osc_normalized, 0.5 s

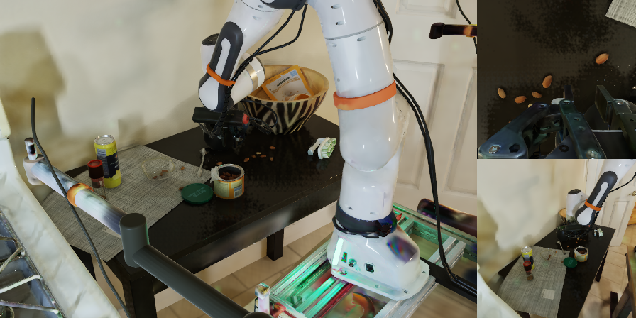R 519 -114 75, 6 -21 -98, 88 47 -4, 30. Camera -450 852 845, 59 -61 -52, -72 -69 0

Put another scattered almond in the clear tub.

[-0.035, -0.182, -0.291, -0.007, -0.011, -0.014, 0.32]
